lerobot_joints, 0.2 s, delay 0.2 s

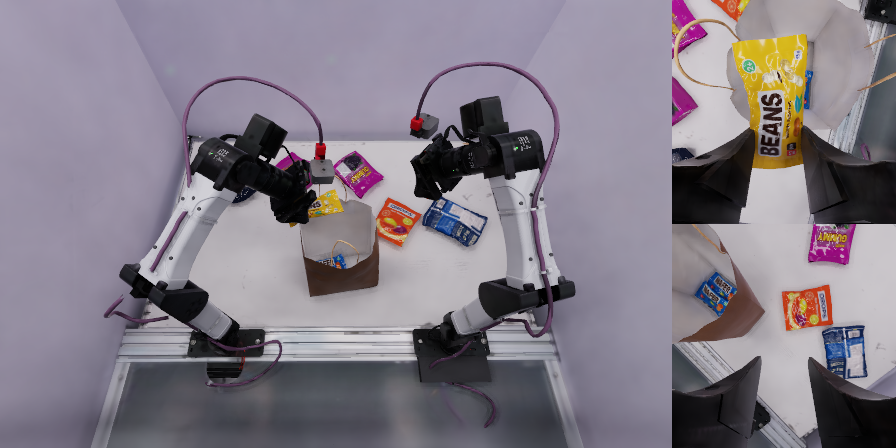R joints 12 89 120 -87 -23 -29, 285 -191 359, 42 49 -76, 75 -66 -1, 49. L joints -33 90 115 -84 29 38, 232 81 338, 11 -65 -76, -98 -18 1, 47. Camera -163 14 969, 49 -1 -87, -1 -100 1
{"right_j1.pos": 12.1, "right_j2.pos": 88.6, "right_j3.pos": 119.8, "right_j4.pos": -86.9, "right_j5.pos": -22.9, "right_j6.pos": -29.2, "right_grip.pos": 55, "left_j1.pos": -33.1, "left_j2.pos": 90.4, "left_j3.pos": 115.4, "left_j4.pos": -84.4, "left_j5.pos": 28.6, "left_j6.pos": 38.4, "left_grip.pos": 52}

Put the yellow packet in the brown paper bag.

{"right_j1.pos": 12.1, "right_j2.pos": 88.6, "right_j3.pos": 119.8, "right_j4.pos": -86.9, "right_j5.pos": -22.9, "right_j6.pos": -29.2, "right_grip.pos": 55, "left_j1.pos": -36.3, "left_j2.pos": 91.8, "left_j3.pos": 117.1, "left_j4.pos": -84.2, "left_j5.pos": 30.3, "left_j6.pos": 38.9, "left_grip.pos": 46}
